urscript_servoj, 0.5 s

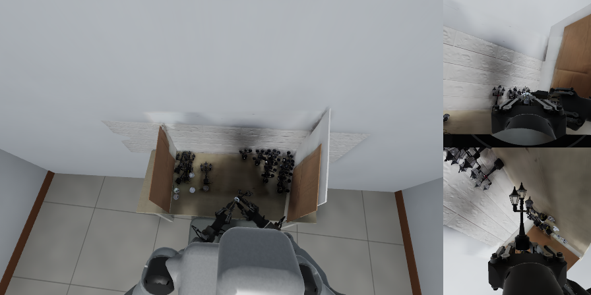R joints -99 48 12 113 148 -23 -9, 315 -44 153, 67 73 -9, -55 41 -73, 33. L joints 92 -63 5 -105 -11 -31 -4, 302 -25 164, 82 -56 11, -57 -80 21, 12. Camera 76 34 1394, 40 2 -92, 6 -100 0
servoj([-1.7254, 0.8311, 0.2023, 1.9691, 2.5847, -0.3958, -0.1608]) # right
rq_move(159) # right
servoj([1.5981, -1.0941, 0.0949, -1.8393, -0.1892, -0.5375, -0.0774]) # left
rq_move(220) # left

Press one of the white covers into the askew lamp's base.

servoj([-1.7240, 0.8310, 0.2007, 1.9677, 2.5844, -0.3946, -0.1624]) # right
rq_move(255) # right
servoj([1.5761, -1.1455, 0.0850, -1.7923, -0.1812, -0.5349, -0.0432]) # left
